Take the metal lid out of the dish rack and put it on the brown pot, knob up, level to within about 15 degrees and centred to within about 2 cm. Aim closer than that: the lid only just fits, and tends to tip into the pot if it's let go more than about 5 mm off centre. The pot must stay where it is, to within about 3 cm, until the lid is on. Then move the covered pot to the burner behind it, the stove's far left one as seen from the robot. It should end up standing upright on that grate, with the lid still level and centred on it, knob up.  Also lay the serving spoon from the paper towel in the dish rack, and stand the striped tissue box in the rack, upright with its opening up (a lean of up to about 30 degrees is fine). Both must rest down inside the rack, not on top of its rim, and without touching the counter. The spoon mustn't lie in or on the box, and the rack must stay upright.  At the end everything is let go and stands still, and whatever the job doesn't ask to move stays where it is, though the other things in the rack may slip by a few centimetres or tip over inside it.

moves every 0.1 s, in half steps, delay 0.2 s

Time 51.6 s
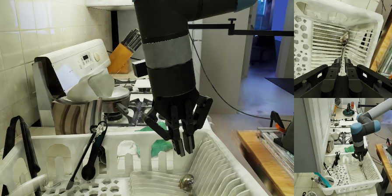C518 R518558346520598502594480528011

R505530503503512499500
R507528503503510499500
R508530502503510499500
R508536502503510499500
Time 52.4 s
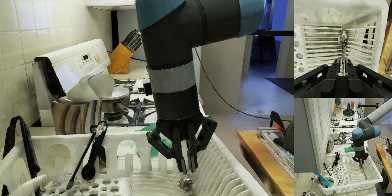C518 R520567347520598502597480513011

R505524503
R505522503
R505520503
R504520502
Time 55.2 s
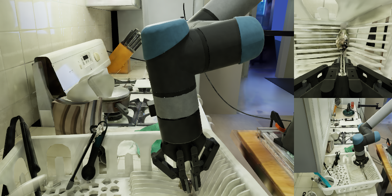C518 R522578347521598502597479512011

hold
R502510501
R506520501
R506526501
R506524501
R503518499
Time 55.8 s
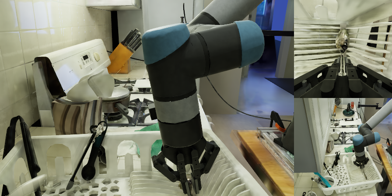C518 R523580347521598502597479512011

R503514499
R502510501
R504510500
R504508500
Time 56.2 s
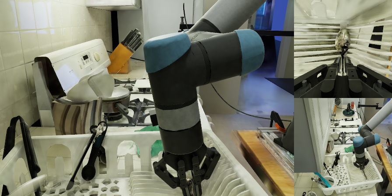C518 R523583347521598502597479512011

R504506500
R504506500501500498489
R504506500501500498489
R504506500501500498489
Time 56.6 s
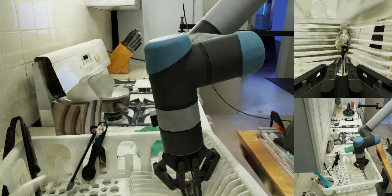C518 R523584347520598502597480512011

R506502501
R506504501501500498494
R500500500500500500494
R500500500500500500494
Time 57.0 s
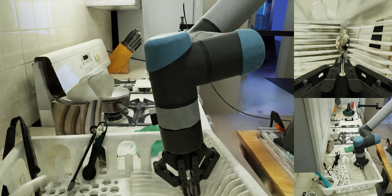C518 R523583347520598502597480512006

R500496500
hold
hold
hold
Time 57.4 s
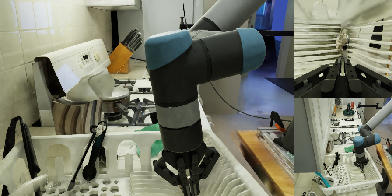C518 R523582347519598502597481512006

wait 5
R500490500
R500482500
R496476500499500502494
R494476499500500504500
R489472499499500513500
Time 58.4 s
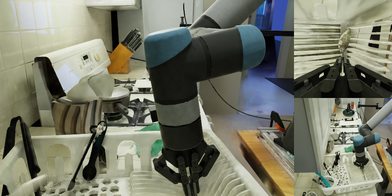C518 R523581347520598502597480512004

R487468499498500519500
R486468498496500527496
R484470497497500530496
R490480498499500522496
